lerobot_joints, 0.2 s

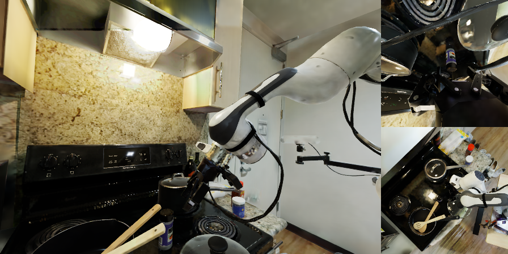R joints 34 0 -31 -137 56 160 -77, 593 46 126, 48 31 -82, -55 83 -1, 82. Camera 351 498 373, 46 -89 1, -89 -45 5
{"j1.pos": 34.5, "j2.pos": -0.4, "j3.pos": -30.6, "j4.pos": -137.0, "j5.pos": 55.6, "j6.pos": 160.4, "j7.pos": -76.7, "grip.pos": 93}

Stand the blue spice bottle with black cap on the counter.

{"j1.pos": 34.8, "j2.pos": 1.4, "j3.pos": -30.4, "j4.pos": -136.1, "j5.pos": 58.4, "j6.pos": 160.5, "j7.pos": -78.6, "grip.pos": 93}
